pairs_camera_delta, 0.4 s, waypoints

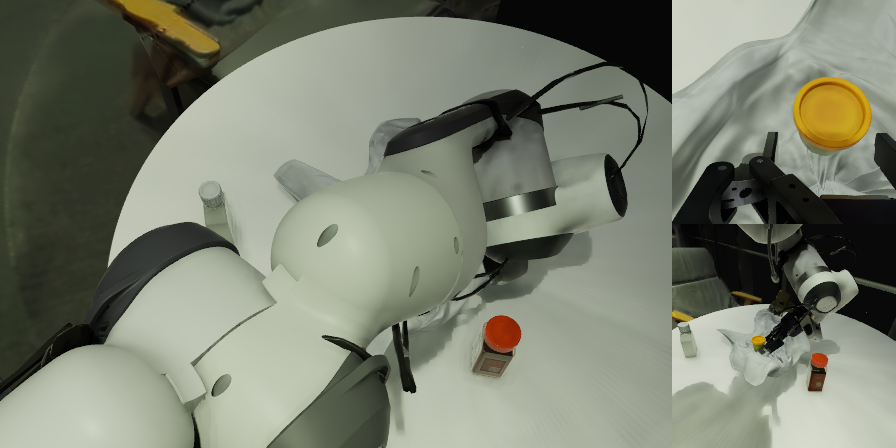R 75 19 969, -66 17 73, 34 -80 49, 68. Camera 873, 0 -52 -85

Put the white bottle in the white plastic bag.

position x=-27 y=-37 z=-61 rotation rx=-2.3 ry=+6.0 rz=-2.3
